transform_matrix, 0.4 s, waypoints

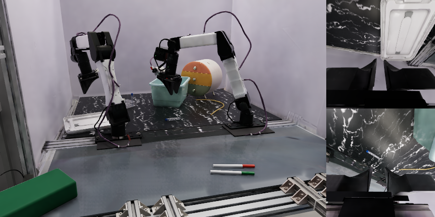R 212 13 145, 13 12 -98, 64 -77 -2, 42. L 313 462 150, 3 -21 -98, -98 -20 1, 23. Camera -997 335 456, 93 -21 -31, -22 -98 0
right matrix: 0.756 0.643 0.125 0.212 0.631 -0.766 0.125 0.013 0.176 -0.016 -0.984 0.145; gripper: 0.042
left matrix: 0.199 -0.979 0.032 0.313 -0.957 -0.201 -0.208 0.462 0.210 0.010 -0.978 0.150; gripper: 0.023

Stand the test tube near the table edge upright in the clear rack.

right matrix: 0.322 0.946 0.016 0.182 0.947 -0.323 0.005 0.030 0.010 0.013 -1.000 0.122
left matrix: 0.198 -0.980 0.033 0.313 -0.957 -0.200 -0.208 0.462 0.210 0.010 -0.978 0.150
